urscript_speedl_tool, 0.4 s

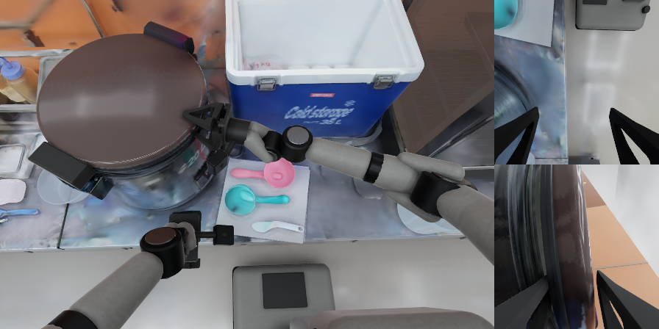R -124 547 341, -97 -1 23, 4 -99 13, 45. L -133 719 102, -1 100 0, 4 0 -100, 79. Camera 900, 1 92 40, 100 -1 0

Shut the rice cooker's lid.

speedl(in_tool([0.004, -0.001, -0.062, -0.01, 0.00, 0.00]), a=5) # right
rq_move(129) # right
speedl(in_tool([0.000, 0.000, 0.000, 0.00, 0.00, 0.00]), a=5) # left
rq_move(29) # left
